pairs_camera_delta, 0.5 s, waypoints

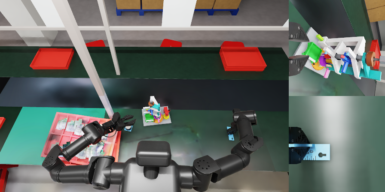R 704 306 1325, 2 53 85, 99 8 -7, 6. L -87 178 1245, 68 -17 71, 62 66 -43, 30. Camera 1319, -2 -53 -85

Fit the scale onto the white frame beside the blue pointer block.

R: position x=-2 y=-5 z=-11 rotation rx=+0.1 ry=+0.0 rz=+0.0 grip=-6 | L: position x=+0 y=+0 z=+0 grip=+1
